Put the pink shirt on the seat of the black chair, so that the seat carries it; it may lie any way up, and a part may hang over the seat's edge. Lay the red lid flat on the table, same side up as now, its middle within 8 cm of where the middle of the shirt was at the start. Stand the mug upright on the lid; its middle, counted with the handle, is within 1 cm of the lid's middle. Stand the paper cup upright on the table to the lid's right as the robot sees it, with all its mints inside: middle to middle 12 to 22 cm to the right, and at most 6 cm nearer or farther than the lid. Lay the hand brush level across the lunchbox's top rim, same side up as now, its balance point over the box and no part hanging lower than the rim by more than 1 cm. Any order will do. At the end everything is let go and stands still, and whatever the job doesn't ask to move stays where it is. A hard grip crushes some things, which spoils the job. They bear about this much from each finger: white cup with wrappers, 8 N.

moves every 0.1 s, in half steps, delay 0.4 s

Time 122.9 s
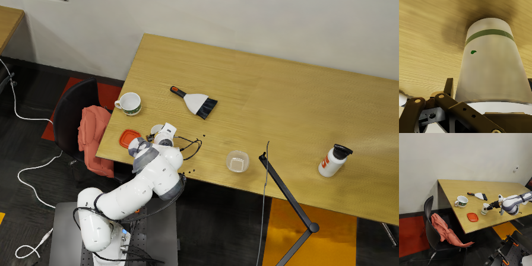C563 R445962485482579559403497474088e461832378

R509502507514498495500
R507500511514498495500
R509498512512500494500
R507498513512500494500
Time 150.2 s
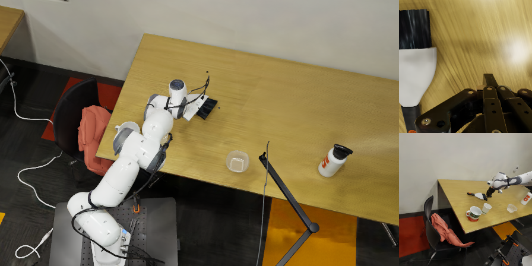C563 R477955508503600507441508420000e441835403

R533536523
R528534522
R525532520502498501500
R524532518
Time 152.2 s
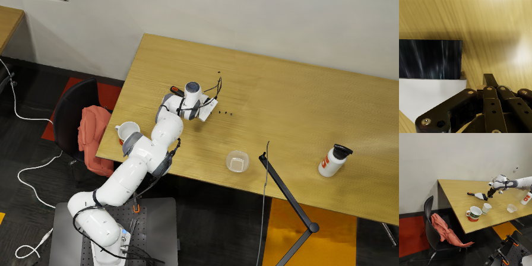C563 R495963513503599510446510417000e446852406

R501500493
R501500493
R501498493
R499498494
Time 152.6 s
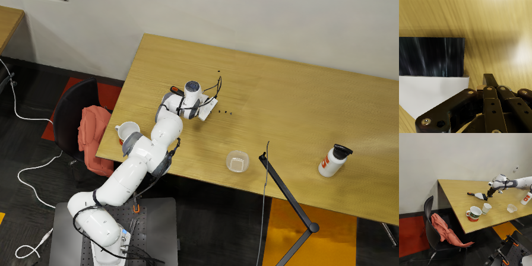C563 R495963514503599510446510417000e445853407

R499498494
R498498496
R498498496
R497520500
R496542505
R497566510
R498584519
R518576532508500496500
R541562542516500492500
R560538549524498488500
R573522552528496486500
R575512553531492483500
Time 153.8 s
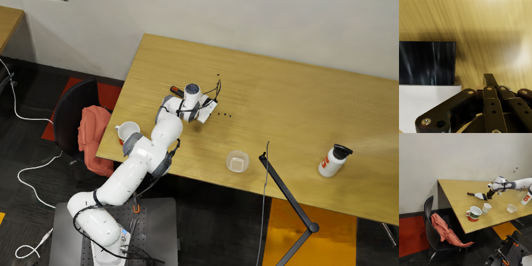C563 R493970512502600508446508416000e445856408

R571508552531488483500
R555508543525490487500
R546510541525494487500
R541508542527498488500
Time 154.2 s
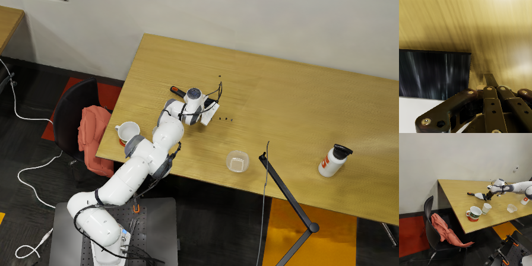C563 R498975515505599514448515416000e445863408

R536508541527500488500
R533508536523500490500
R529508531520500490500
R528508529519500492500
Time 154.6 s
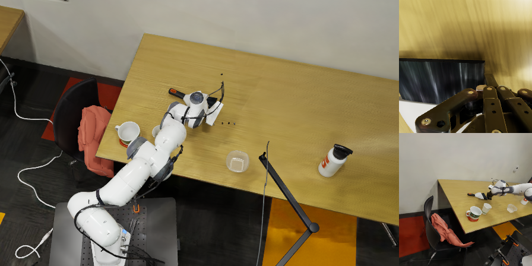C563 R507975520511596526454528416000e447867407

R526506528519500492500
R526506528519500492500
R526506528519500492500
R522506524515500494500
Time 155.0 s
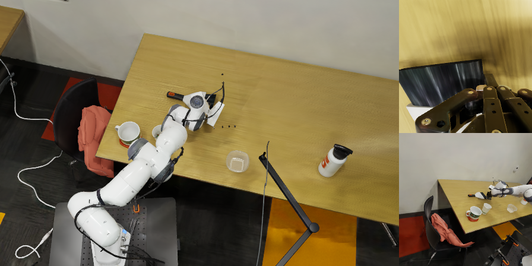C563 R509975523514593533455536418000e447869407

R517506521514502495500
R514506518511502496500
R511506516510502497500
R511506516510500497500
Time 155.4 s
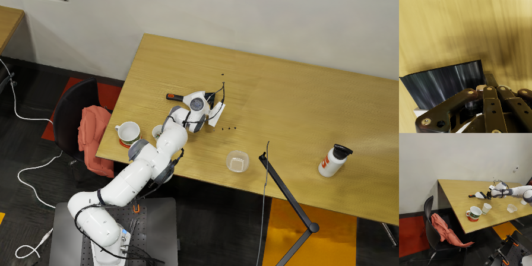C563 R512975525516591538456541420000e448872407

R511504516510500497500
R507506513507500498500
R507506508
R504504505
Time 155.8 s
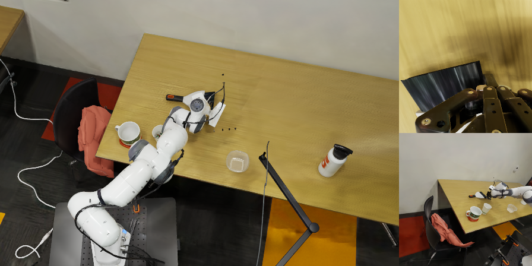C563 R513975526517590540457543421000e448873407

hold
hold
R499496502
R498496499
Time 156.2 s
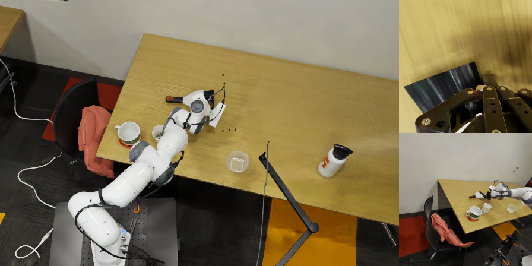C563 R514976527518589542457546422000e447876407

R497498498
R497498498
R497498498
R497498498
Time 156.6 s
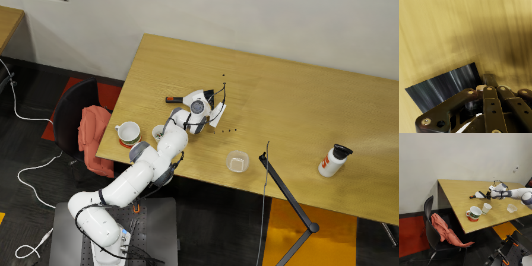C563 R514976528518588543457547423000e447877406

R497498498
R497500498
R494478482
R490458467
R471428452498498499540
R455408437497496498540
R431422452495494496540
R415448466492492494540
R407472483492492494538
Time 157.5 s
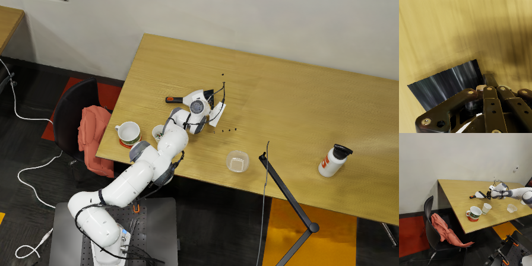C563 R513973528518588544458548423001e448873406

R406488498493490492529
R409492510495490491519
R417492516496492489510
R423490521497492488500
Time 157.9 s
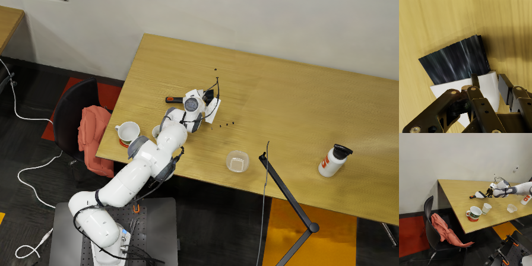C563 R505962527518587546465549420036e449857405

R425486525499492489500
R428486525499492489500
R433484524499492489500
R441486520499492489500
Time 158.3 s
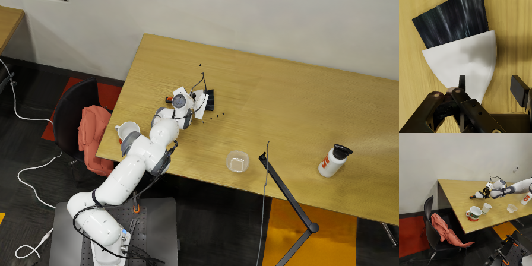C563 R490962531517587545475549416060e444852408

R452486516500494490500
R463488512502498491500
R475488506501500493500
R482490504
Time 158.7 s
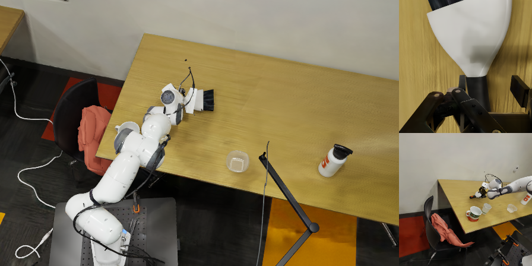C563 R477961537518587546484549414060e437851412

R486488502501502496500
R492488501
R492488501501502496500
R492490501
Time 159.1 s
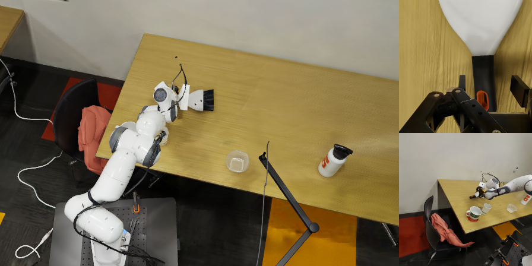C563 R469961541519586547491549413060e433851415

R490490503
R493490502501504496500
R497490500
R504490498501506496500
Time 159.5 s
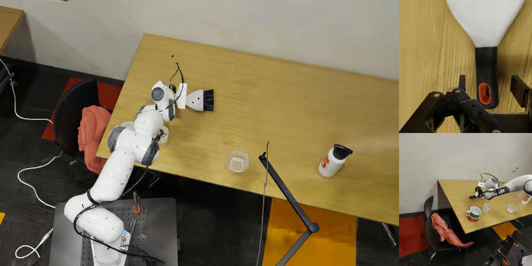C563 R466960542519586547493549413060e431850415

R508490496501506498500
R510490497501506498500
R511490496501506498500
R511490496501506498500
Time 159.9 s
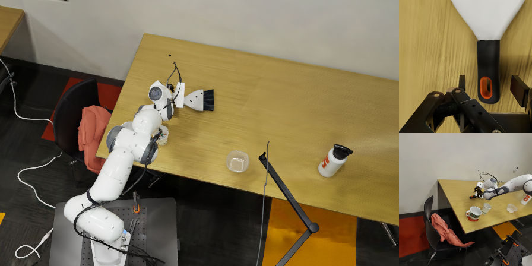C563 R463960543519586547495549413060e430850416

R508490496501506498500
R502494497
R497498498
R495500496
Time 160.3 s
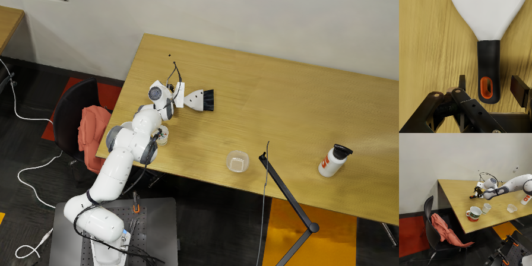C563 R464960543519586547495549413060e430850416

R495502496
R498502496
hold
hold
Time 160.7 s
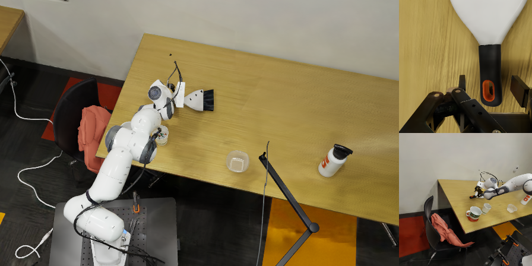C563 R465959543521586547493550413060e429849416

hold
hold
hold
R492508501492496501500
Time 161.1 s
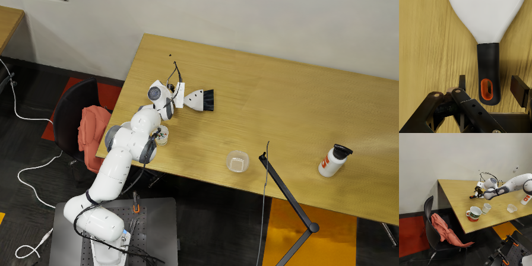C563 R465959542521586547493549413060e429849416

R482516501484490501500
R478532506480488502500
R481542515480488502500
R496550525488490503500
R508556532492494504500
R514554531496496505500
R515552529
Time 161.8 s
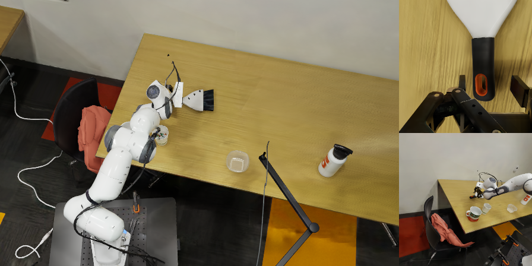C563 R462961541520588544495545411060e428849416

R514546528
R512540527
R512536527
R510532523
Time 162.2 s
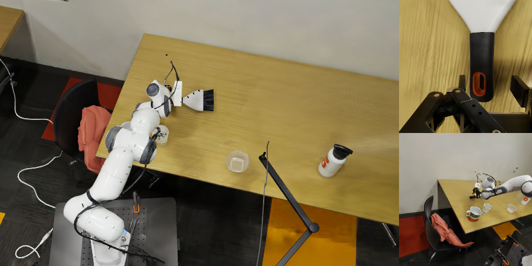C563 R461966543520590540498541409060e428854418

R508530522
R507530521
R508530519
R506528518
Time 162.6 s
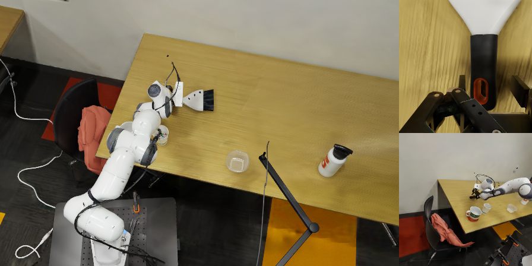C563 R462969544520590540498541409060e428859418

R506524515498498503460
R505520514498498503460
R503518512498498503460
R501516511496498505460
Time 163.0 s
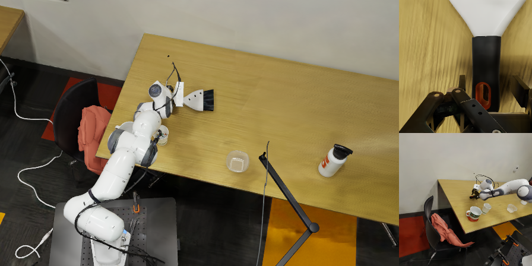C563 R463971546520590540498541409060e428863419

R503516510496498505463
R503512510499500504464
R506504512502500501464
R508502509
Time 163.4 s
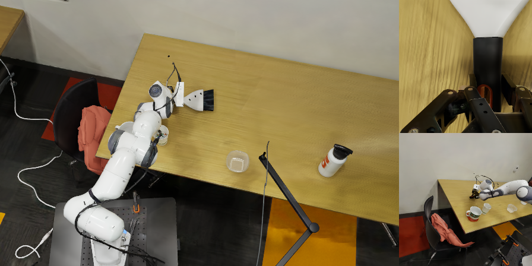C563 R463972546519590540498541409036e428865419

R508502506
R508502506
R508502503
R506502502
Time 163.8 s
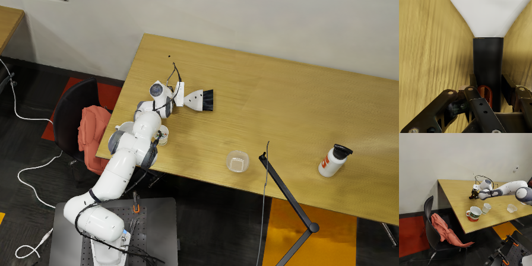C563 R462974547518590539497540408036e428867419

R504502501
R504502498
R504502498
R504502498
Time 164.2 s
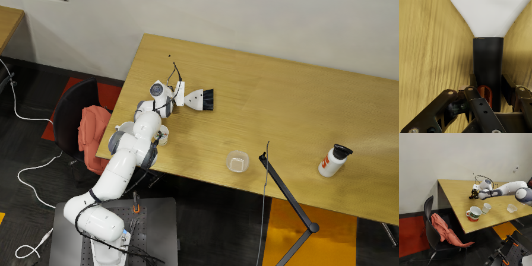C563 R463974548518590539498540408036e428868419

R502502497
R502502497
R502502497
R502502497
R502502497
R502502497
R502502497
R502502497
R501478493
R499452489
R499424482
R501398473
R518388451500504500490
R534390427500506500490
R537408420500508500490
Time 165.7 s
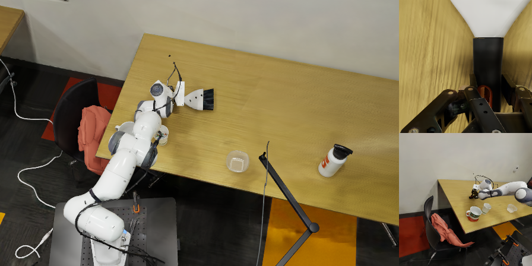C563 R463974548518590539498540409036e428868419

R542426406502510501490
R545438400503512500490
R549442394503512500490
R539446411504510498490
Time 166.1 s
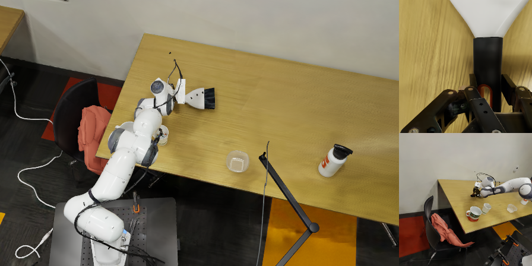C563 R465965545518591538498539408036e430859418

R540442412504512498490
R543440409505512496490
R548438403505512496490
R538440415505510496490
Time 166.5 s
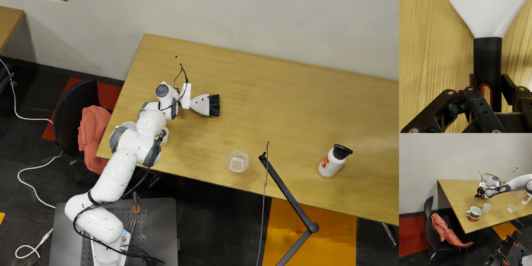C563 R473962535519591537494538408036e434848413

R540440412505510496490
R543440409505512496490
R548440403505512496490
R538442415505510496490
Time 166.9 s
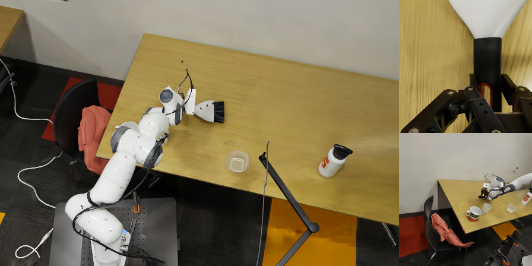C563 R480960525520591535491538408036e436842410

R538440413505510496490
R539440411507510498490
R545440403507510498490
R535442416505510496490
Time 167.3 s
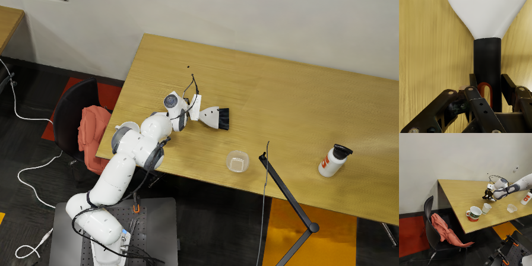C563 R486958516522591534488537408036e438836406

R538442413506508495490
R536442411506508495490
R541440405506508495490
R531442418505508496490
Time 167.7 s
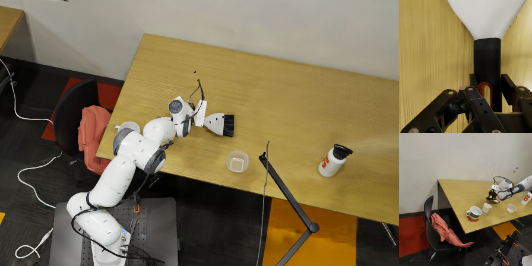C563 R493956507523591533484537409036e441832401

R534442415505508496490
R536440411506506495490
R541440405506506495490
R531444418506504495490
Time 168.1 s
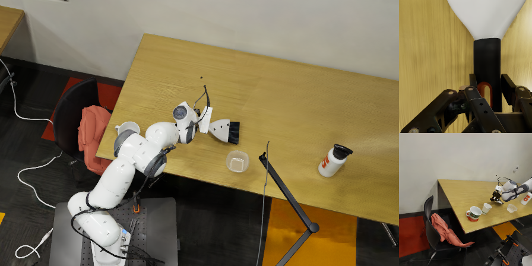C563 R501954496525591532479537410036e443827396

R532444416505504494490
R531444415506504495490
R536442409506506495490
R529444421505504496490
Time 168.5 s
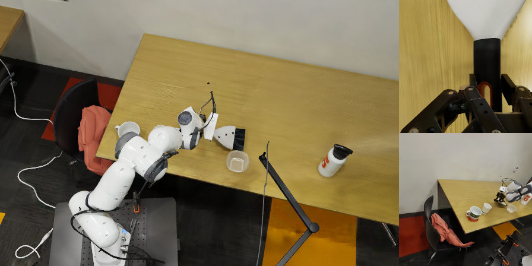C563 R508952486527591531475538411036e445824391

R528444418505504496490
R528444418505504496490
R530442412505506496490
R522446426506504495490
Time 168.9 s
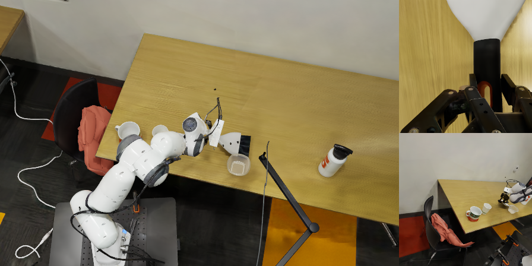C563 R516950476529591530472538412036e447821386

R517458432506504495490
R510470442505504496490
R505478448505502496490
R504478455506502495490
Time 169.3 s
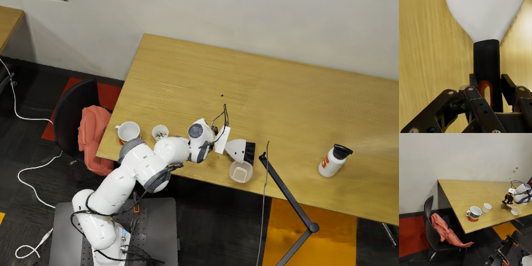C563 R523948466530591529469537412036e449819381

R501484466506500495490
R497490475506500495490
R493494479506500495490
R494498482505500496490
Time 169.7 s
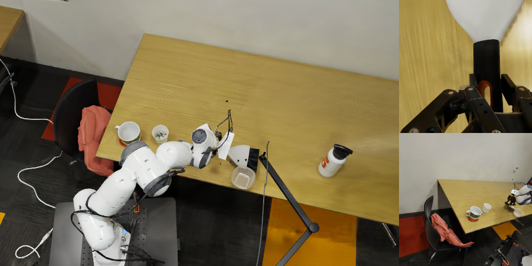C563 R527949459530591527467537413036e451818378

R494500482505500496490
R494500485504500495490
R495498486504500495490
R497492488505500494490
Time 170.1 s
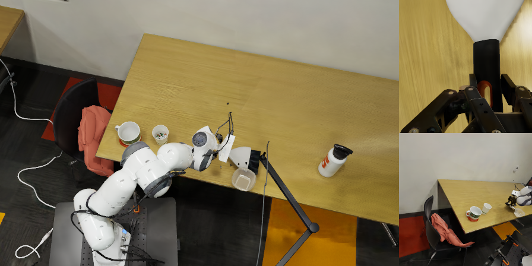C563 R528950457531591528467538414036e451819377

R497486490506500495490
R499482492506500495490
R499480492506500495490
R499478492504500495490
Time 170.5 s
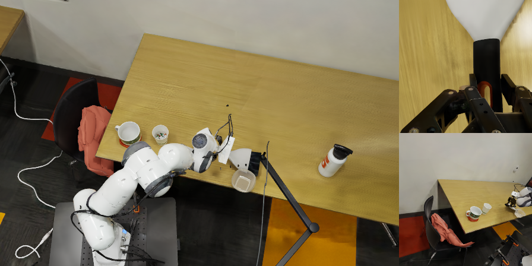C563 R527953456530591528467537413036e452820378

R499478492504500495490
R497478490505502496490
R493480492
R491482493
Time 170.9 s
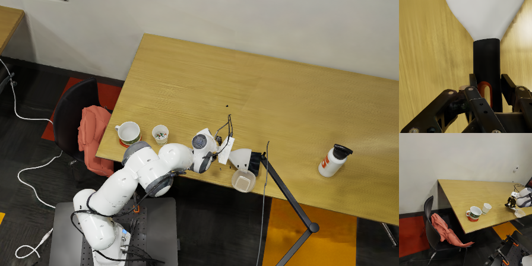C563 R527954456530591528467538413036e452821379

R492484494
R494486495
R497492498
hold
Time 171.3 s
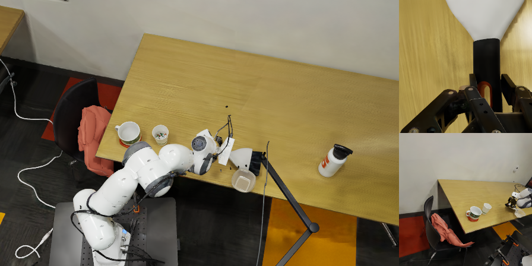C563 R528953455532590530468540414036e452820378

hold
R501504498
R503504500
R503504500
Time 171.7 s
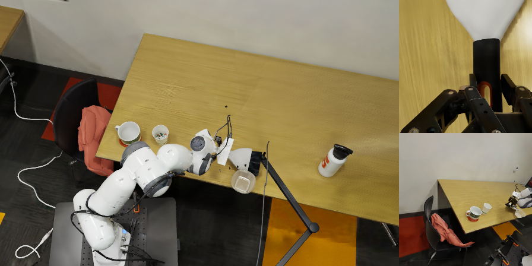C563 R527951455532590531468541415036e451819378

R503504500
R502504501
R502504501
R502504501
R502504501
R508502519
R512502537
R510502556498498499490
R504506569500496497490
R481518576498490493490
R461528573497486490490
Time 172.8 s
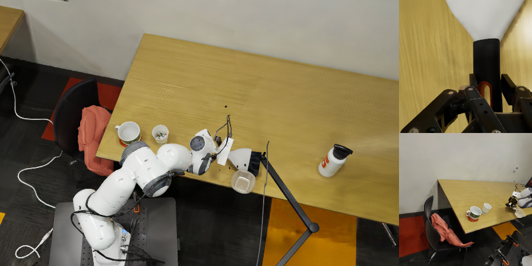C563 R527951455532590530468540414036e451818378

R464530556497488490490
R456530557500484487490
R453528557501482486490
R463526547503484487490
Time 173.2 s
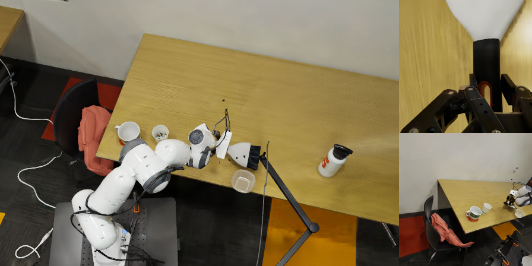C563 R525950463533590529471539412036e449820383

R452528549500482487490
R445532551500480487490
R451528543501482488490
R444532545500482487490
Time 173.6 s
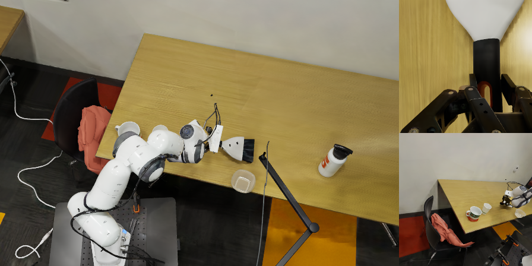C563 R517954470536589529480537409036e442822392

R442534546500480487490
R452530536500484490490
R462538529501488493490
R474544520502490494490
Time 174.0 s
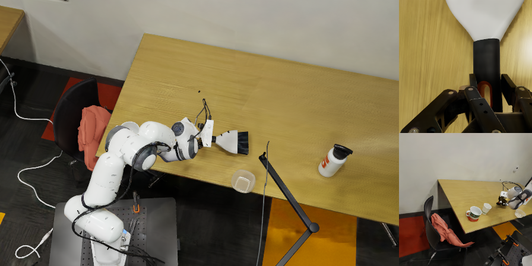C563 R509957477539587530491536407036e433824402

R490550513504494495490
R498554509504496498490
R503550510
R507542511506498499490
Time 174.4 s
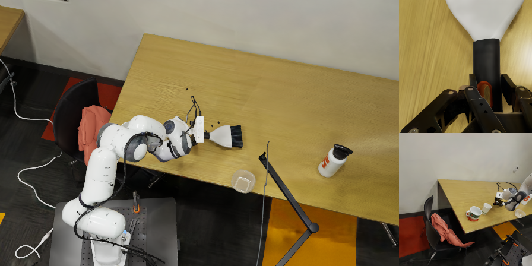C563 R501960483542586531500534406036e424828409

R509536512507500501490
R507536511506500499490
R504536511
R503536510
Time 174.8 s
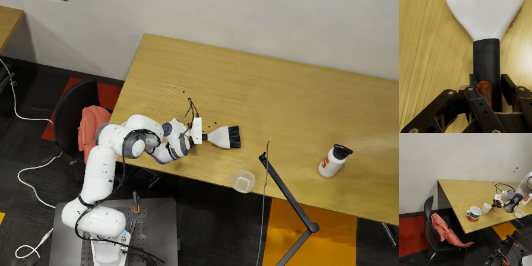C563 R499965482542585531502533406036e421832413

R503538510
R504534508
R505530506
R505524506506500502490
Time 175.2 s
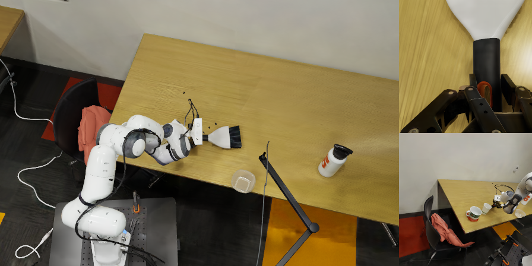C563 R499968483542585531503533406036e421835414

R505520506506500502516
R504518505506500502516
R504518505506500502516
R504518505504500501510
